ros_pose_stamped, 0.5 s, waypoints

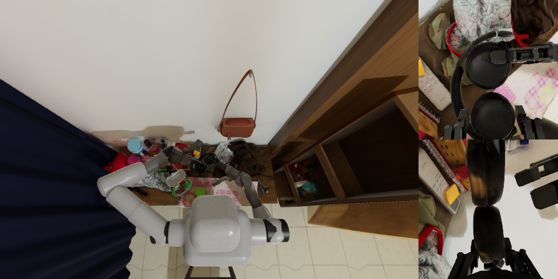R 404 17 166, 61 71 -35, 23 26 94, 31. L 370 90 207, 8 -48 -87, -61 -71 34, 61. Camera 79 17 1323, 37 1 -93, -2 -100 -2
right_pose: {position: {x: 0.4038, y: 0.0169, z: 0.1659}, orientation: {x: 0.288, y: 0.769, z: 0.535, w: 0.199}}
right_gripper: {position: 0.0311}
left_pose: {position: {x: 0.3696, y: 0.0895, z: 0.2065}, orientation: {x: 0.918, y: -0.305, z: 0.117, w: 0.225}}
left_gripper: {position: 0.0609}

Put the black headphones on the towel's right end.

right_pose: {position: {x: 0.3950, y: 0.0079, z: 0.1654}, orientation: {x: 0.287, y: 0.767, z: 0.538, w: 0.199}}
right_gripper: {position: 0.0000}
left_pose: {position: {x: 0.3704, y: 0.0963, z: 0.2192}, orientation: {x: 0.918, y: -0.305, z: 0.116, w: 0.225}}
left_gripper: {position: 0.0723}
